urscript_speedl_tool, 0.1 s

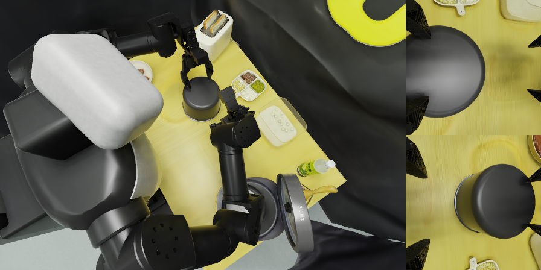R 87 825 315, -21 90 38, 88 0 48, 92. L -12 826 494, 21 90 -38, -88 0 -47, 92. Camera 979, 0 96 28, 100 0 0

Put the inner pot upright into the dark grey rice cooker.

speedl(in_tool([0.052, 0.000, 0.030, 0.00, 0.00, 0.00]), a=5) # right
rq_move(0) # right
speedl(in_tool([-0.061, 0.015, -0.030, 0.01, -0.03, -0.03]), a=5) # left
rq_move(0) # left
